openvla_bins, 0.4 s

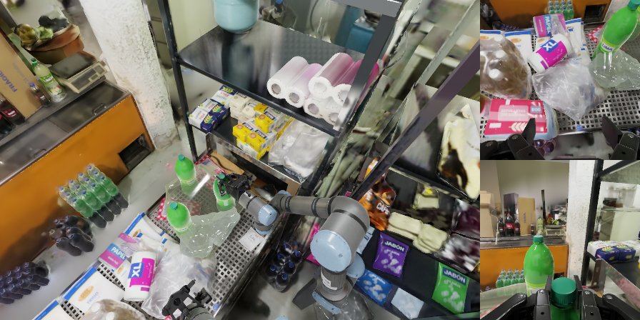R -91 76 1185, -67 -49 55, 73 -55 40, 31. L -174 468 802, -38 26 89, 66 -60 46, 88. Camera 1341, 0 -59 -81

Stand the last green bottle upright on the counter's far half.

110 125 130 128 128 128 0 128 128 128 128 128 128 255
